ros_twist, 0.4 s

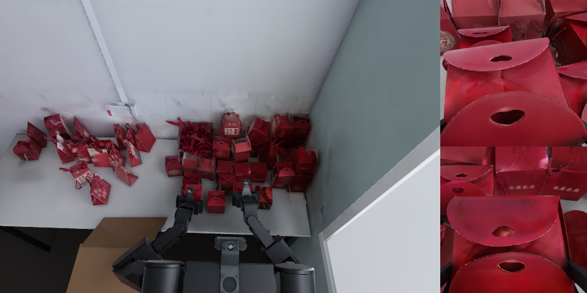R 458 -90 141, 66 6 -74, 10 -100 0, 87. L 431 169 137, 77 -13 -62, -18 -98 -1, 89. Camera -113 43 1385, 57 0 -82, 3 -100 2

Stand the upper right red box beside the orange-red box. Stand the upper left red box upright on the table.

right_twist: {linear: {x: 0.002, y: 0.001, z: -0.093}, angular: {x: -0.01, y: 0.13, z: 0.00}}
right_gripper: {position: 0.082}
left_twist: {linear: {x: 0.000, y: 0.000, z: -0.105}, angular: {x: 0.00, y: -0.02, z: -0.01}}
left_gripper: {position: 0.084}
